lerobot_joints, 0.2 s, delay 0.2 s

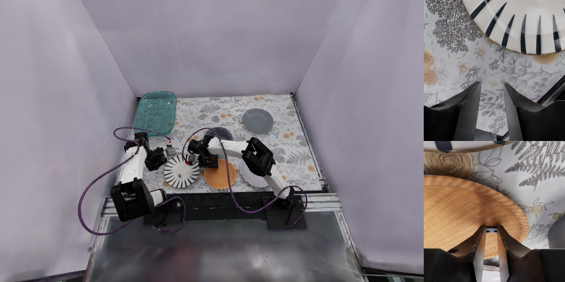R joints 61 128 100 -61 0 -29, 208 33 18, 0 -1 -100, 100 0 0, 15. L joints 14 69 47 -62 14 79, 189 344 83, 15 -21 -96, -90 -42 -5, 29. Camera -179 38 941, 51 1 -86, -2 -100 -2
{"right_j1.pos": 60.8, "right_j2.pos": 128.4, "right_j3.pos": 99.8, "right_j4.pos": -61.5, "right_j5.pos": -0.1, "right_j6.pos": -28.7, "right_grip.pos": 16, "left_j1.pos": 13.9, "left_j2.pos": 68.7, "left_j3.pos": 47.2, "left_j4.pos": -62.3, "left_j5.pos": 14.1, "left_j6.pos": 79.0, "left_grip.pos": 32}

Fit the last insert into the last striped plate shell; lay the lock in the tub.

{"right_j1.pos": 53.9, "right_j2.pos": 110.3, "right_j3.pos": 84.1, "right_j4.pos": -50.5, "right_j5.pos": -12.7, "right_j6.pos": -32.0, "right_grip.pos": 0, "left_j1.pos": 3.7, "left_j2.pos": 62.3, "left_j3.pos": 42.0, "left_j4.pos": -58.9, "left_j5.pos": 14.0, "left_j6.pos": 68.4, "left_grip.pos": 31}
